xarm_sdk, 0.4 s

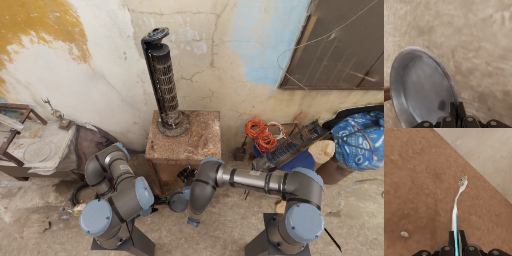R 510 65 -424, 77 0 -63, 43 -73 53, 9. L 297 228 -522, 7 -63 -77, -8 77 -64, 6. Camera -184 -5 1149, 56 4 -83, 3 -100 -3
right.set_servo_cartesian([510.2, 65.0, -424.1, 140.1, -34.4, 56.1])
right.set_gripper_position(84)
left.set_servo_cartesian([296.6, 228.4, -522.0, -140.4, 0.3, -173.7])
left.set_gripper_position(63)

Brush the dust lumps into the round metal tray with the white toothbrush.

right.set_servo_cartesian([512.3, 50.8, -415.9, 124.0, -16.3, 86.7])
right.set_gripper_position(0)
left.set_servo_cartesian([317.0, 223.4, -509.9, -140.2, 0.9, -170.1])
left.set_gripper_position(0)
